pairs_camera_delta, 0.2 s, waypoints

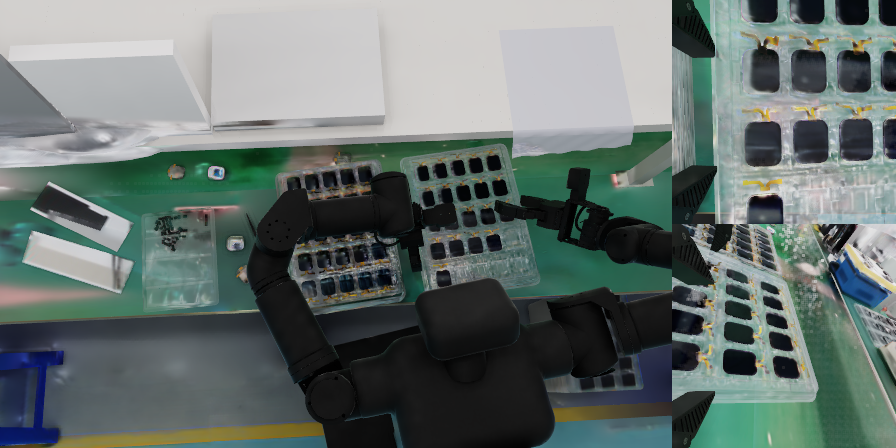R 427 -59 1452, -64 -25 73, 77 -13 63, 108. L 202 52 1477, 19 25 95, 12 95 -28, 108. Camera 1492, 0 -27 -96

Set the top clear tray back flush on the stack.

R: position x=-34 y=+5 z=-5 rotation rx=-0.1 ry=-1.5 rz=-0.6 | L: position x=-16 y=-1 z=-5 rotation rx=+0.7 ry=+1.1 rz=+0.3 grip=-1
